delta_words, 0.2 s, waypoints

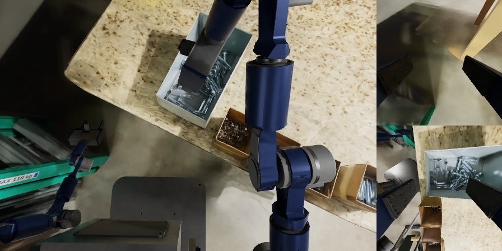R 18 497 245, -15 98 9, 45 -1 89, 85. L -548 1258 303, -1 66 75, 100 2 -1, 86. Base. Camera 735, 0 97 22, 100 0 0

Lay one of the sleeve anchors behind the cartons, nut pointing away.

R right 0 open 1 L right 0 tipaway 0 B509505510
